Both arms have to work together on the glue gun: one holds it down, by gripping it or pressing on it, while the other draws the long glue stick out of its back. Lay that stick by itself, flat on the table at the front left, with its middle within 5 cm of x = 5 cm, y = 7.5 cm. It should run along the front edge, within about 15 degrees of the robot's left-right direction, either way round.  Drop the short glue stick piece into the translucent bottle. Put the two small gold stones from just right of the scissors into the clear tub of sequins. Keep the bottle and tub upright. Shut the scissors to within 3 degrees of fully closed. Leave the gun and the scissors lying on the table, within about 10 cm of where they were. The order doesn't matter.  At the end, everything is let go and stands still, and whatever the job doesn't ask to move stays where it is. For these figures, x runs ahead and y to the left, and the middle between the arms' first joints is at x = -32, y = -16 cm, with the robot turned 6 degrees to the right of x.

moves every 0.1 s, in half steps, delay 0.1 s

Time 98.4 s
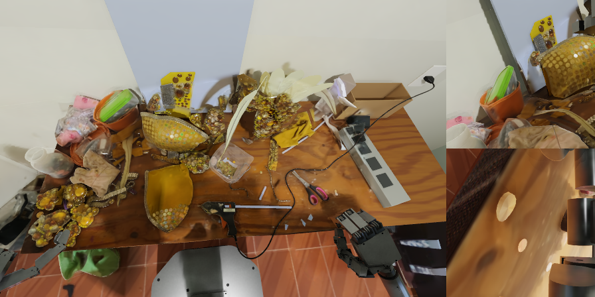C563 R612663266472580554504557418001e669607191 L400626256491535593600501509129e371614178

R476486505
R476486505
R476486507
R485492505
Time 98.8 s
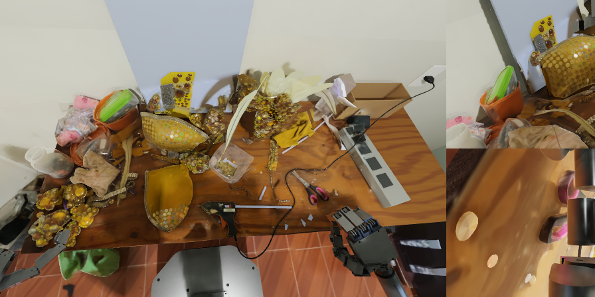C563 R607660267472580554504557418001e670607191 L400626256491535593600501509129e371614178

R494498501
hold
hold
hold
R511502494500500500517
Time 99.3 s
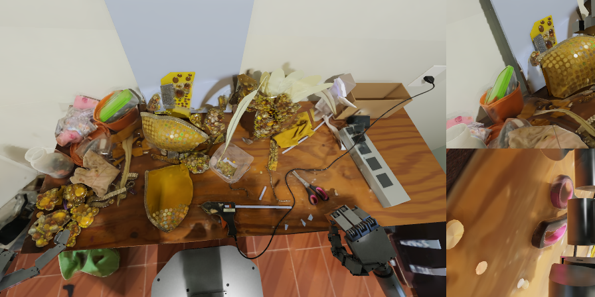C563 R607660267472580554504557418001e670606191 L400626256491535593600501509129e371614178

R523504491500500500517
R525504487500500498508
R523506487
R523506487
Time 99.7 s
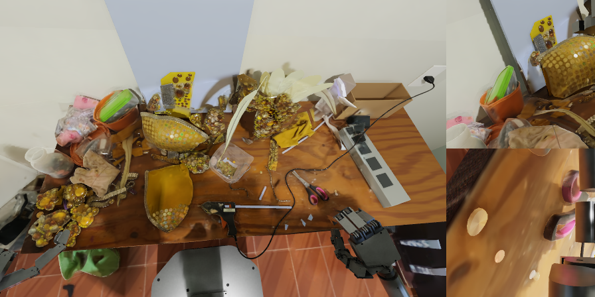C563 R611661265473580553504556418015e671606191 L400626256491535593600501509129e371614178

R525506487502500500518
R523504489502500500518
R521504490500500500508
R519504490
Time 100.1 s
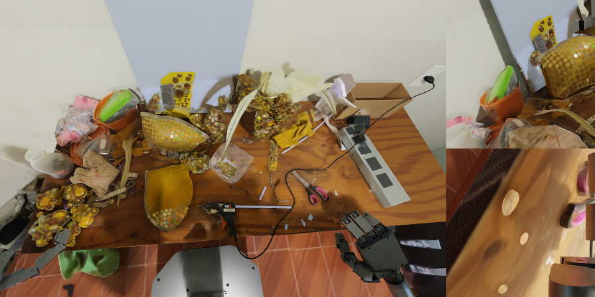C563 R616662263473580554504557418032e671605190 L400626256491535593600501509129e371614178

R516504491
R516504493
R514502493
R507506495
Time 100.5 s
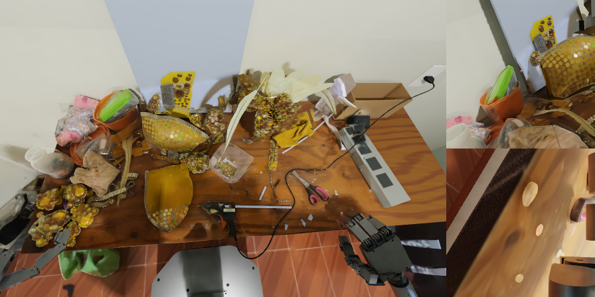C563 R619663261473580554504557418032e671606189 L400626256491535593600501509129e371614178

R502512498
R500512500
R500510500
R500508500
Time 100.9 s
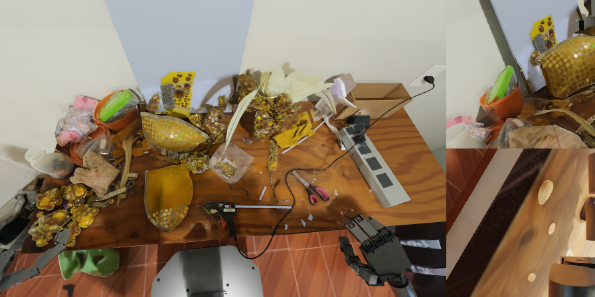C563 R620666261473580554504557418032e670607189 L400626256491535593600501509129e371614178

R500506502
R502504502
R503502505
R503502505
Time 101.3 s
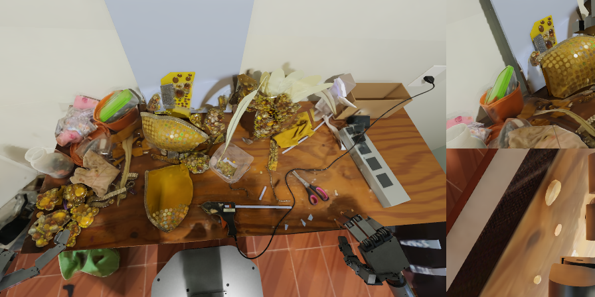C563 R620667261473580554504557418032e669608190 L400626256491535593600501509129e371614178

R503502505
R503502503
R503502503
R503502503
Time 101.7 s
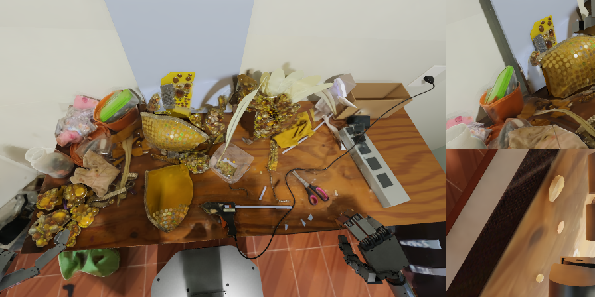C563 R621667262473580553505556418032e668608190 L400626256491535593600501509129e371614178

R503502505
R501502504
R502500502
R503500503
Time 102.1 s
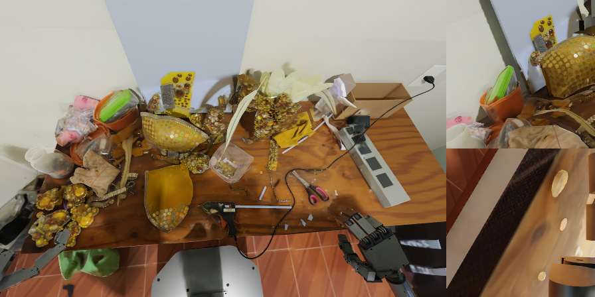C563 R621667262473580553505557418032e668609191 L400626256491535593600501509129e371614178

R503502503e499500512
R503502503e499500512
R503502505
R503502503
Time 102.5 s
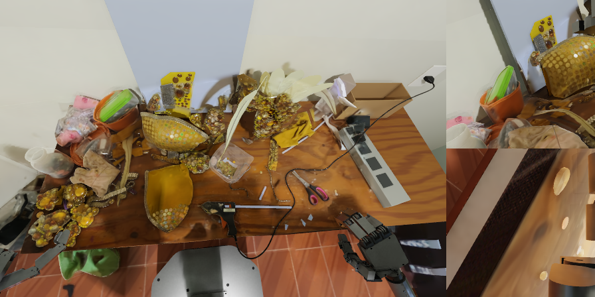C563 R622668263473580553505557418032e667609192 L400626256491535593600501509129e371614178

hold
hold
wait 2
R502500502
R505502503
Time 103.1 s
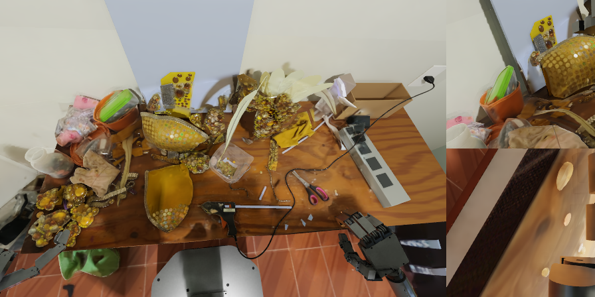C563 R622668263473580553505557418032e667609192 L400626256491535593600501509129e371614178

R505502503
R505502503
R503502503
R503502503
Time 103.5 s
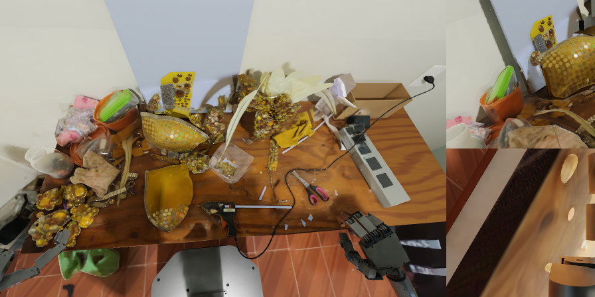C563 R623668264473580553505557418032e667610193 L400626256491535593600501509129e371614178

R503500503
R505500503
R506502501
R504502501
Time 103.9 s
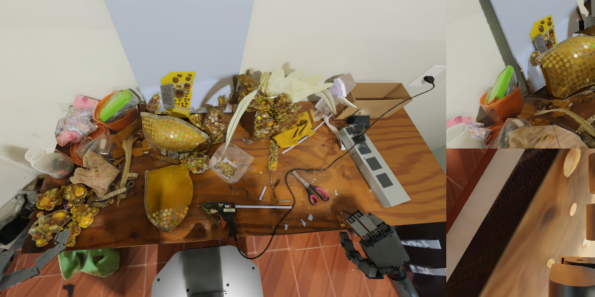C563 R624669264473580553505557418032e666610193 L400626256491535593600501509129e371614178

R503502503
R505500503
R505500503
R503502503
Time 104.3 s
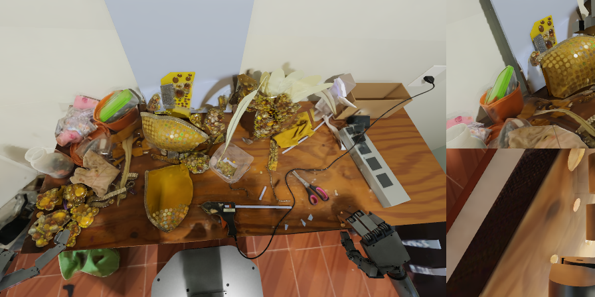C563 R625669265473580553505557418032e666610193 L400626256491535593600501509129e371614178

hold
hold
hold
hold
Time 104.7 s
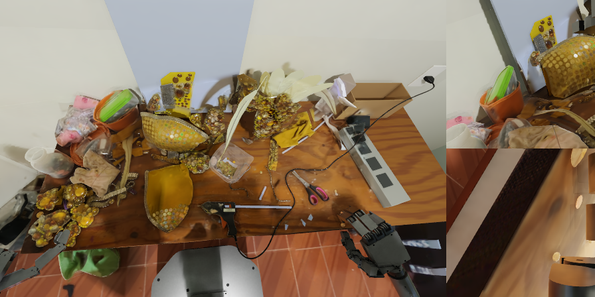C563 R626669265473580553505557418032e666610194 L400626256491535593600501509129e371614178

hold
R500500500500500500495
R500500500500500500495
R500500500500500500493
R500500500500500500493
R500500500500500500493
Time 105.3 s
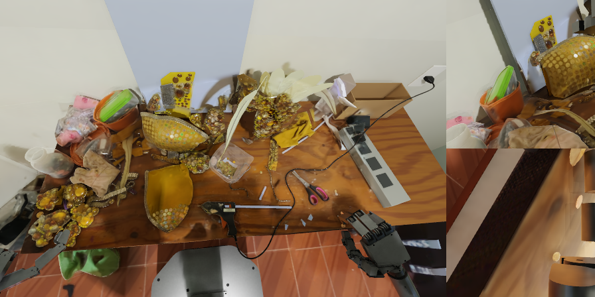C563 R626669265473580553505557418018e666610194 L400626256491535593600501509129e371614178

R500500500500500500493
R500500500500500500493
R500500500500500500495
R500500500500500500495
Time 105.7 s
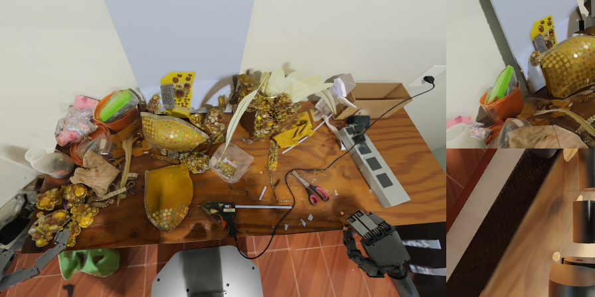C563 R626669265473580553505557418008e666610194 L400626256491535593600501509129e371614178

hold
hold
hold
hold
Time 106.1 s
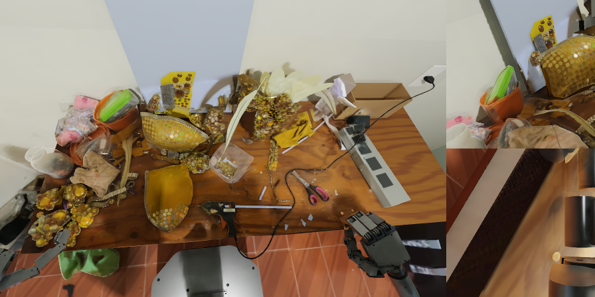C563 R626669265473580553505557418000e666610194 L400626256491535593600501509129e371614178

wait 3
R502488502
R501476504
R502480502
R489486502
R480486506
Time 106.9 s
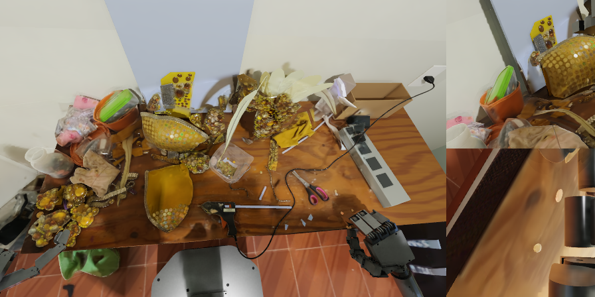C563 R625665266472579554504557418000e669607193 L400626256491535593600501509129e371614178

R478486507
R476486507
R476486505
R476486505
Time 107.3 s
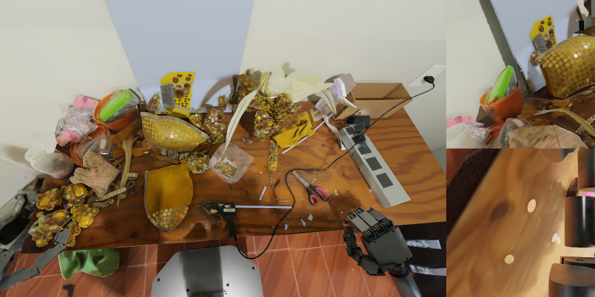C563 R620661267472579554504557418000e671605194 L400626256491535593600501509129e371614178

R476486505
R485490505
R495496503
R500500500
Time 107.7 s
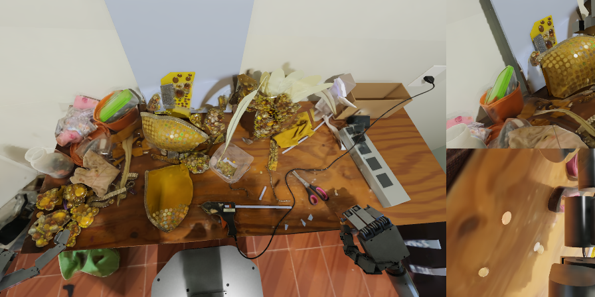C563 R617659268472579554504557418000e672604194 L400626256491535593600501509129e371614178

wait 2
R496502501e498502498
R489504506498502500500e497504497
R479506514496504499500e497504495
R468506517492504498500e496506491
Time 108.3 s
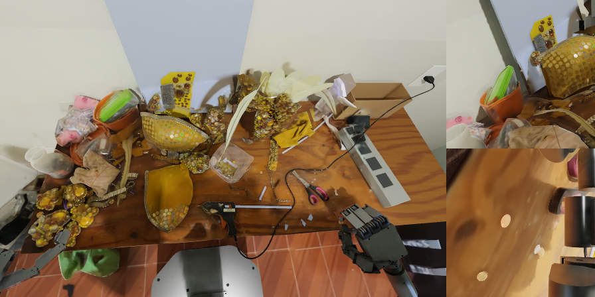C563 R614660269474581553504556417000e672604193 L400626256491535593600501509129e371614178

R456506521490504498500e492508488
R450506524490502498500e490512488
R445502527490502498500e487514485
R441494528488502497500e487516483
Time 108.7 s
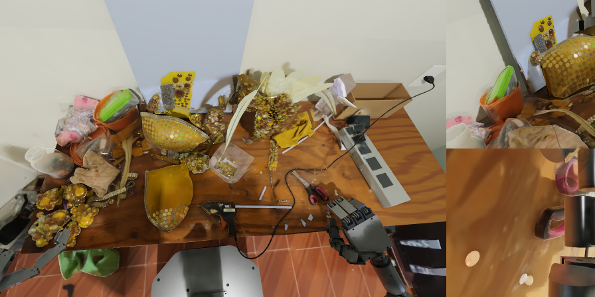C563 R604661275477585548502550413000e670606191 L400626256491535593600501509129e371614178

R437488527488500497500e485516482
R437482525490498498500e483516482
R440474522491498496500e483516482
R442466520491496496500e484514480
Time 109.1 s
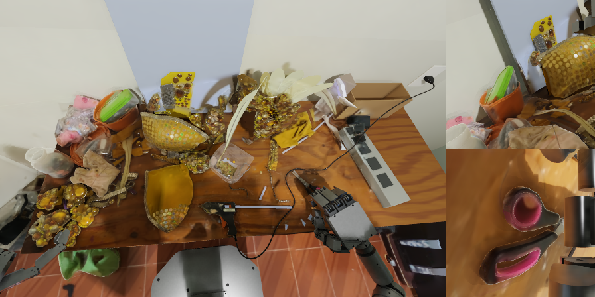C563 R591657280479589541505543410000e667609187 L400626256491535593600501509129e371614178

R447462517493494496500e484514480
R454458513495494495500e483514482
R461456508495494495500e483512482
R468456505497492493500e485510482
